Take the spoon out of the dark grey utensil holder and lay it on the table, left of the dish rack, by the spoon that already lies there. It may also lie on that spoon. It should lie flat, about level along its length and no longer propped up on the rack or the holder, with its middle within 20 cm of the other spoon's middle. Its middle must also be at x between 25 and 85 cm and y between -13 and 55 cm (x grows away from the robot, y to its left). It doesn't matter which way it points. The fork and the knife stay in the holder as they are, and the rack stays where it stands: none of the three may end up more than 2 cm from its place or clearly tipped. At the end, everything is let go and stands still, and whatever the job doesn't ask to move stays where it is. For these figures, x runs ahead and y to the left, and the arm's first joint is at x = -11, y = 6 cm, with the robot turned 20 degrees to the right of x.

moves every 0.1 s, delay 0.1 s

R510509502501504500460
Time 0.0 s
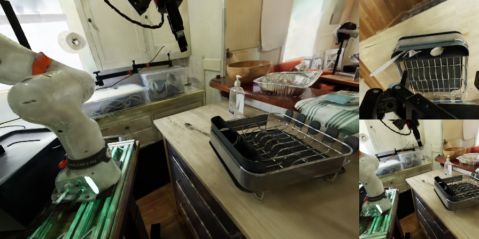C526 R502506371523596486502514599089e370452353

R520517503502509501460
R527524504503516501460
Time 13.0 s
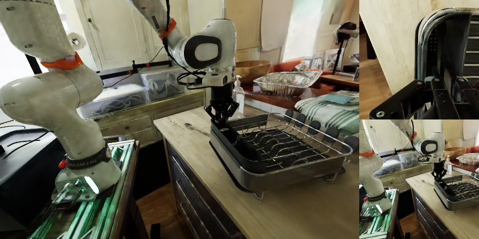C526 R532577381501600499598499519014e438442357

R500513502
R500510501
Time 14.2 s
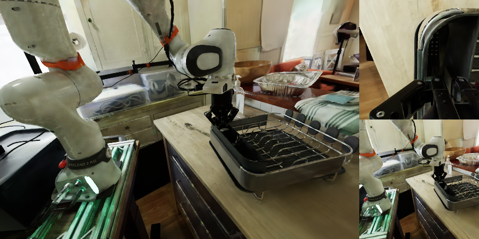C526 R532582382501600499598499519014e443444356

hold
R500500501
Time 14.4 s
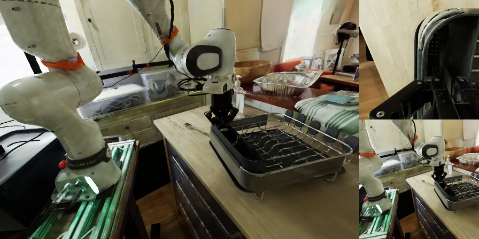C526 R532582382501600499598500519014e443444356

R500500502
R500500502
R500499502
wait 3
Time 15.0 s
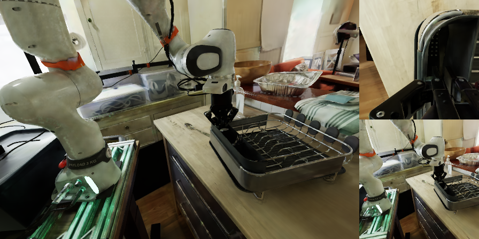C526 R532582382501600499598500519014e443444356

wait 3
R499500500500500500486
R499499500500500500486
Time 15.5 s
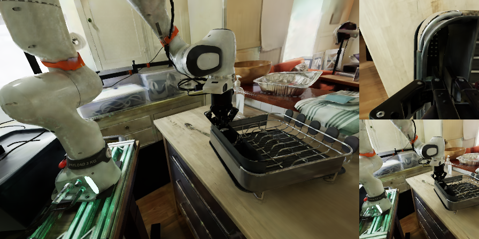C526 R532582382501600499598500519013e443444356

R499499500500500500489
R499499500500500500494
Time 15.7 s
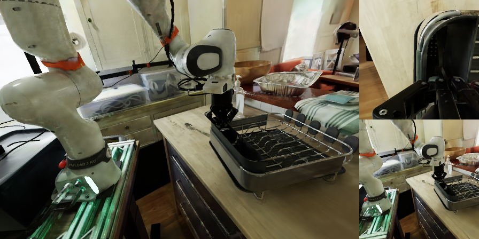C526 R532582382501600499598499519006e443444356

R499500500500500500494
R499500500500500500494
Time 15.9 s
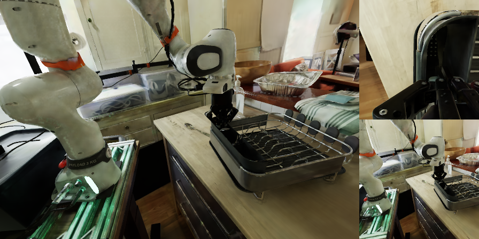C526 R532582382501600499598499518006e443444356

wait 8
R499494500
R499488499501499501494
R499478498
R500468498
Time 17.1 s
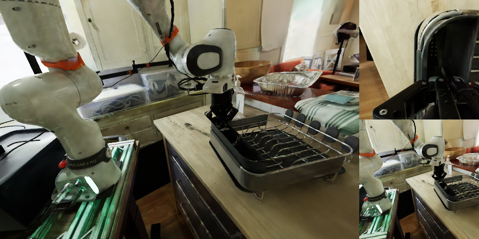C526 R532582382500600499598500518006e442444356

R501455498
R502445497
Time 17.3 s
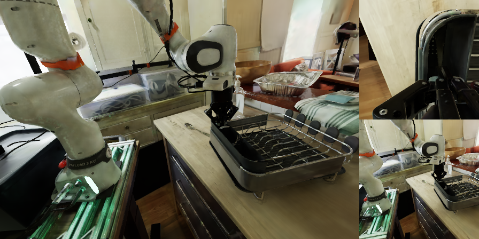C526 R531579382499600499598501518006e440443357

R502436499
R501431502503498499494
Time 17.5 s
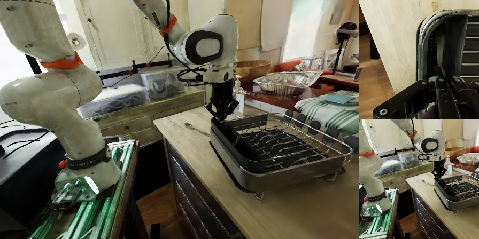C526 R531572382498600499598502518006e435442358

R499432512508494500494
R497436522513490501494
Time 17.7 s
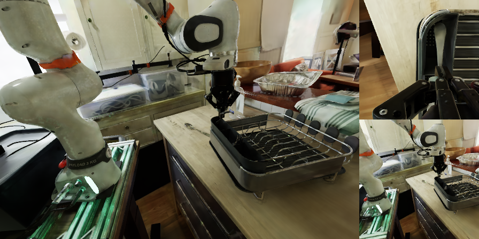C526 R531563382498600500598502519006e430440359

R495446533517487502494
R494456540520485503494
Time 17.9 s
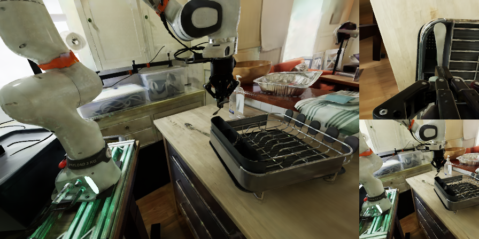C526 R530554385497600505597502523006e425440360

R496469535517487503494
R498479527514490502494
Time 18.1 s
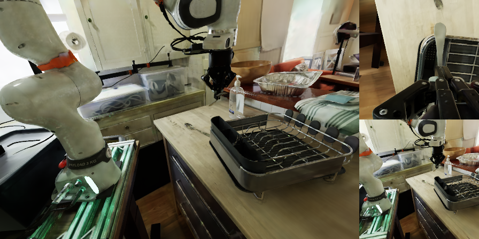C526 R529548391494599513596502529006e423440360

R501486518510493501494
R502489514508495501494
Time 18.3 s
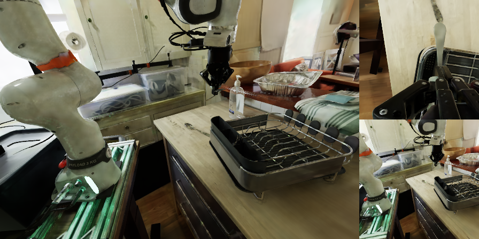C526 R527546395492598517594502534006e422439360

R504490512507496501495
R504490512507496501494
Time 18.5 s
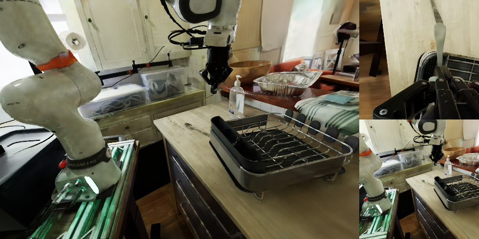C526 R527545396491598519593502536006e422439360

R505490512508496500494
R506491510507497500495
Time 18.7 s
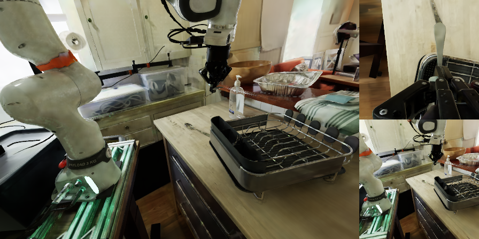C526 R526544398490597520593502537006e422439360

R507493508506498500495
R507494505505498500495
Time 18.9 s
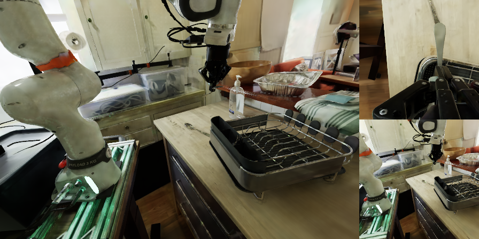C526 R526543399489597522592502538006e422439360

R508495504505499500495
R508495504505499500495
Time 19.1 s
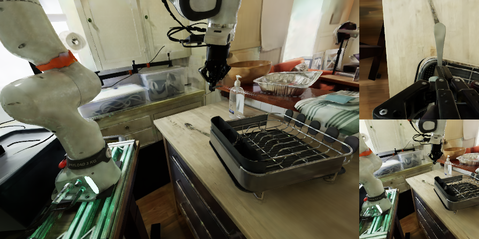C526 R526543399489597522592502538006e422439360

R508496504505499499495
R507496503504499499495
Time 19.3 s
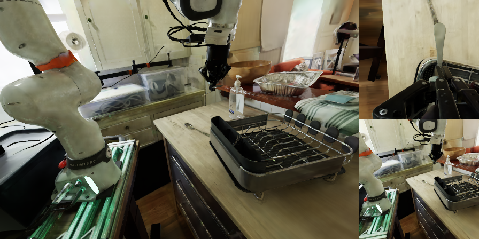C526 R526543399489597524592501539006e423440360

R505498502
R502499501
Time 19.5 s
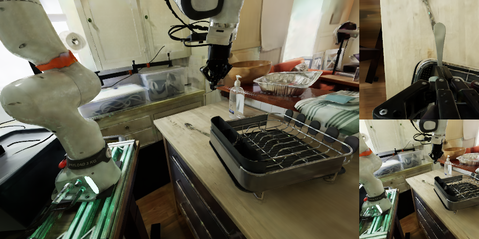C526 R527542400489596526592500539006e423440360

hold
hold
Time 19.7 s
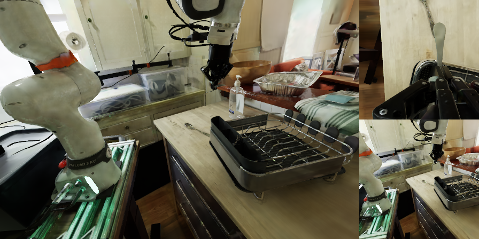C526 R528542400489596526592500539006e424440359

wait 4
R496501514501498501495
R493502529503495502495
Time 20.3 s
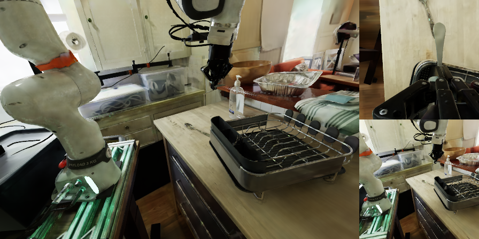C526 R528542400489596526592500540005e424440360

R493502528503495502495
R493505534503494502495
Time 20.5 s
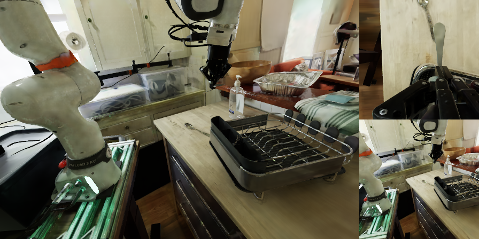C526 R527542404488595528591500541005e424440360

R493507538504493503495
R492509543505492503495
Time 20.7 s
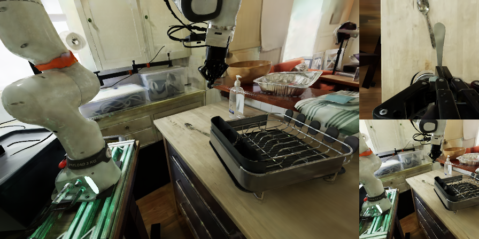C526 R525543408486595529590500544005e425440360

R492512547506492503495
R493515548506492504495
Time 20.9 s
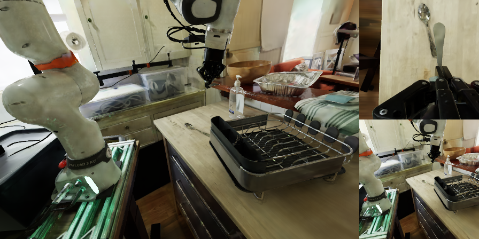C526 R523544415483594530588500548005e427440360

R495517547506492503495
R497521546506492503495
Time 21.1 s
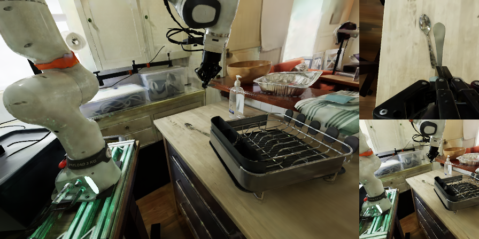C526 R521545421480592532586501551005e429441361

R499525546506492503495
R499527545506492503495
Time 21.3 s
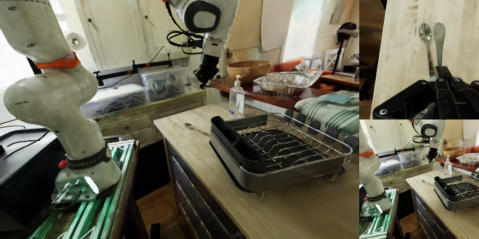C526 R519548428476591534583501555005e433441361

R500530544507492503495
R500532544507492503495
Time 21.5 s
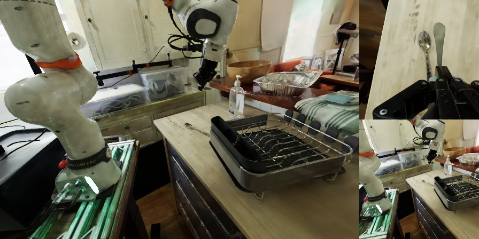C526 R518552434473590535581502559005e438443362

R500533542507492503495
R501536540507492504495
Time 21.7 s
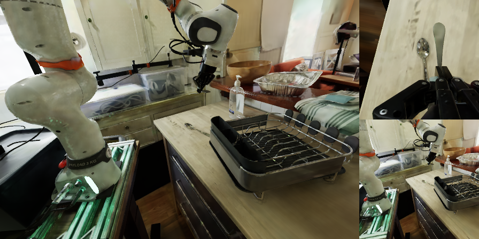C526 R517556439469588536578502562005e443445363

R501538539507491504495
R502539537507491504495
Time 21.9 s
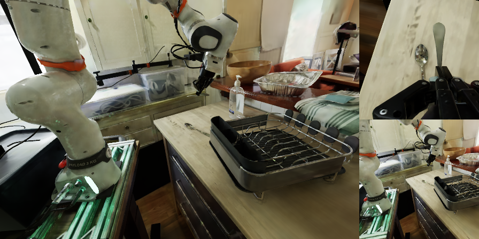C526 R516561444465586537575502566005e449447364

R503542534507491504495
R503545531507491504495
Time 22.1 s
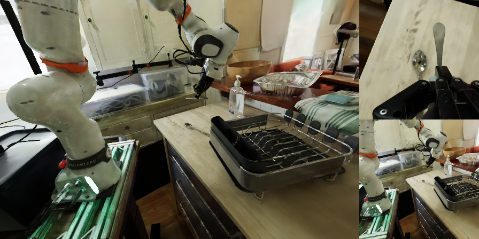C526 R514567449461584538572502569005e455450365

R504546528507491504495
R505548525506492504495
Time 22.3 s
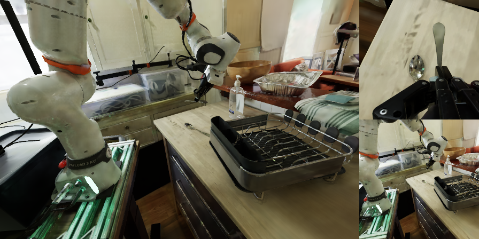C526 R514573452456581540569502572005e461455366

R506549522505493503495
R506550519504494502495
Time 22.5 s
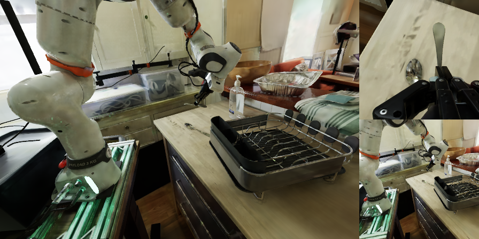C526 R513579456452578541566501575005e467460367

R507552515502496501495
R507550512501497500495
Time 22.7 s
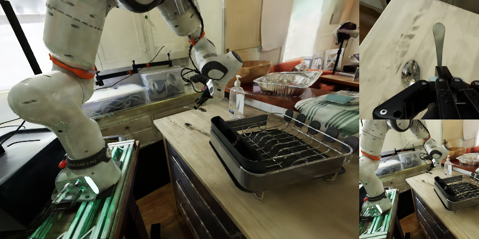C526 R512586458449575542564501577005e472465368

R508546509
R508532506499498497495
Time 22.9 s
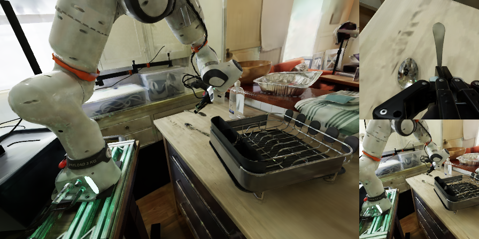C526 R512593459447574542564502577005e477470369

R509527504499499497495
R509522503499499496495
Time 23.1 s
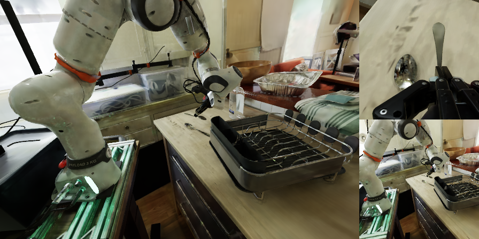C526 R512598460447573542563502577005e479473370

R508520502499499496495
R507520501498499496495
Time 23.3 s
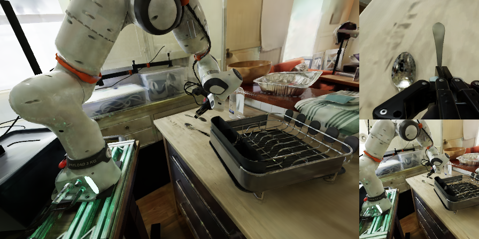C526 R512601460447573543563501577005e480475370

R507518501498499496495
R507516501498498496495
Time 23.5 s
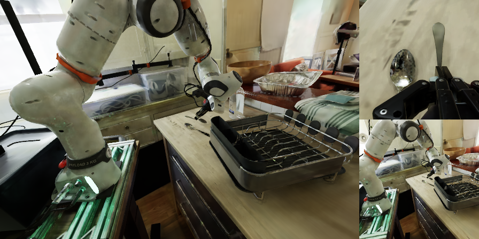C526 R512603460447573543564501577005e481477371

R507514501499498496495
R507514501499499496495
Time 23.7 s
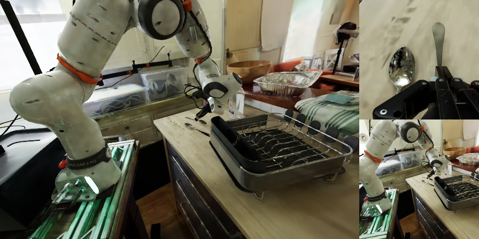C526 R512605461447573542563501577005e482478371

R507514500498499496495
R506512500498499497495
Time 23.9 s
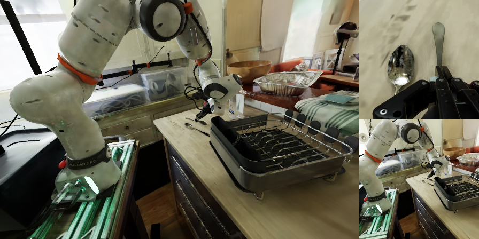C526 R513607461447573543563501577005e482479371

R506509501498499497495
R507506501498499496495
